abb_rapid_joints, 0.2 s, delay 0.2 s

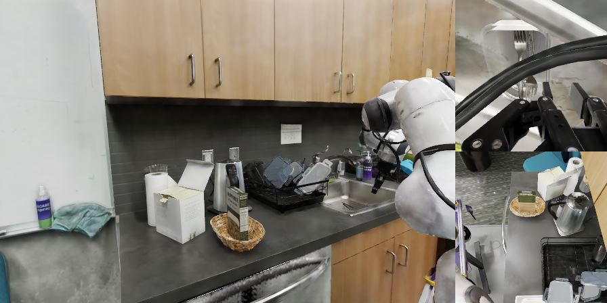R joints -50 42 -25 -82 42 128 -102, 333 -700 183, 32 -10 -94, -15 98 -15, 29. Camera 24 541 523, 74 -66 -12, -67 -75 -3
MoveAbsJ [-49.8,42.3,-24.7,-81.7,42.2,128.0,-102.3], vmax, fine, tool0;
g_MoveTo 28.6;

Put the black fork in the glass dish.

Stop;
